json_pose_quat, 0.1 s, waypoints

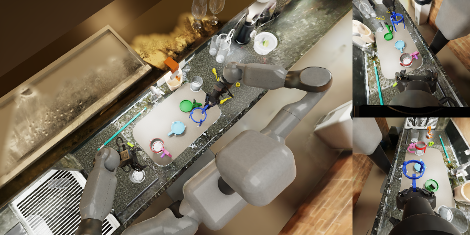R 339 -255 115, -7 49 -87, 99 16 1, 12. L 324 209 158, -15 -41 -90, -95 32 1, 89. Camera 132 133 1272, 23 -18 -96, -62 -79 0
{"right": {"position": [0.339, -0.255, 0.115], "rotation": [0.193, -0.626, -0.737, -0.167], "gripper": 0.012}, "left": {"position": [0.324, 0.209, 0.158], "rotation": [0.184, 0.569, -0.792, 0.125], "gripper": 0.089}}

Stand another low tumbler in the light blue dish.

{"right": {"position": [0.339, -0.254, 0.114], "rotation": [0.194, -0.622, -0.740, -0.166], "gripper": 0.000}, "left": {"position": [0.311, 0.257, 0.148], "rotation": [0.194, 0.553, -0.800, 0.128]}}
